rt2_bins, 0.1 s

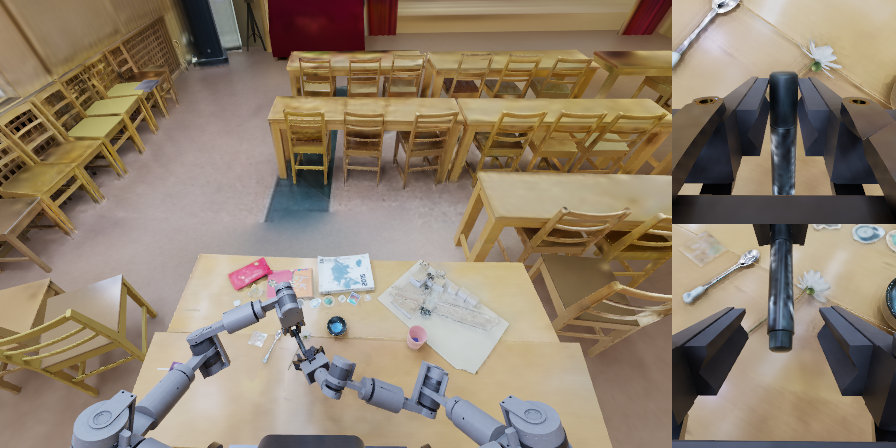R 387 98 138, 58 33 -75, 50 -87 0, 47. L 479 153 127, 0 0 -100, 50 -87 0, 19. Camera -54 -45 1370, 68 2 -73, 1 -100 -2

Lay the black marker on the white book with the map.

0 133 130 123 128 129 128 116 128 128 128 128 128 128 255
